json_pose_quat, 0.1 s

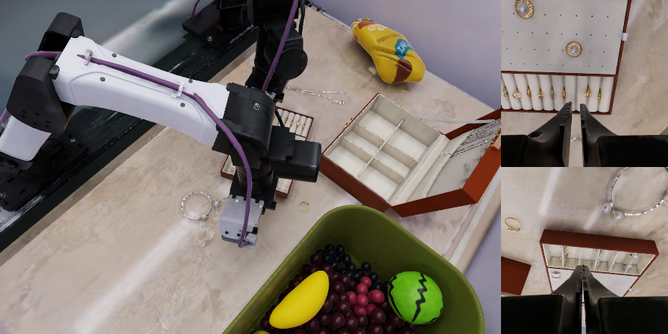R 388 -31 69, 7 4 -100, -89 -45 -8, 0. L 279 120 62, 15 -26 -95, -93 -38 -4, 9. Camera 529 -248 645, -28 35 -89, 76 65 2
{"right": {"position": [0.388, -0.031, 0.069], "rotation": [0.036, -0.850, 0.525, -0.020], "gripper": 0.000}, "left": {"position": [0.279, 0.120, 0.062], "rotation": [0.066, 0.818, -0.554, 0.138], "gripper": 0.009}}

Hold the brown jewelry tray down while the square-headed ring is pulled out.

{"right": {"position": [0.381, -0.030, 0.071], "rotation": [0.025, -0.848, 0.529, -0.011]}, "left": {"position": [0.278, 0.118, 0.067], "rotation": [0.065, 0.816, -0.559, 0.135]}}
